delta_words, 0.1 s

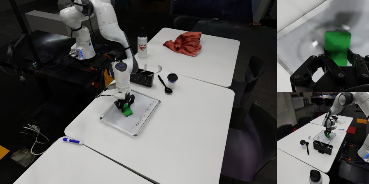R -87 902 836, 2 100 0, 86 -1 50, 49. Camera 929, 0 67 75, 100 0 0

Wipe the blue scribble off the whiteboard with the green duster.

R right 15 down 7 away 49 cw 1 tipleft 1 close 40
